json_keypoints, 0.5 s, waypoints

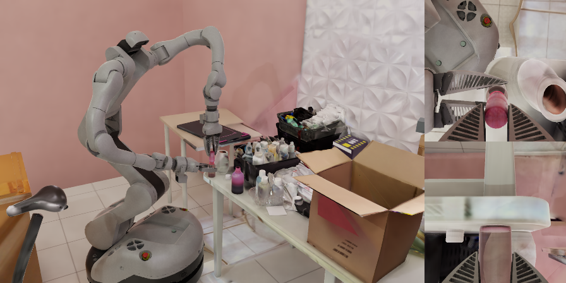R 363 139 48, 59 74 -31, -78 62 0, 42. L 360 135 139, 0 -1 -100, 59 81 -1, 31. Camera 1043 -1655 902, -33 88 -34, 94 35 0
{"right": {"points": [291.6, 49.6, 84.4, 387.1, 119.5, 47.5, 338.6, 158.2, 47.6]}, "left": {"points": [360.2, 136.0, 258.5, 375.4, 155.1, 138.3, 345.2, 114.1, 138.8]}}

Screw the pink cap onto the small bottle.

{"right": {"points": [292.0, 49.5, 84.5, 384.5, 121.8, 47.7, 342.4, 155.5, 47.8]}, "left": {"points": [361.3, 136.6, 253.7, 380.6, 146.7, 133.6, 341.0, 124.2, 133.9]}}
